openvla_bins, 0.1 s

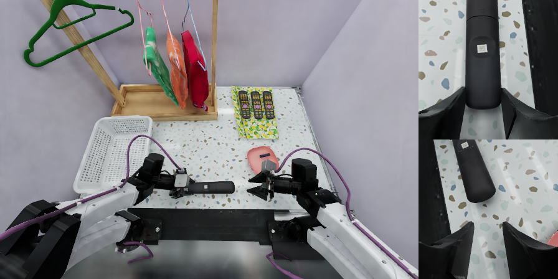R 165 183 611, -90 -1 44, 30 -75 59, 36. L -74 201 644, 91 22 35, -1 86 -51, 47. Camera 703, 0 -47 -88

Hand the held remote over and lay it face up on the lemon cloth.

131 123 126 122 131 141 109 129 123 124 116 130 119 1
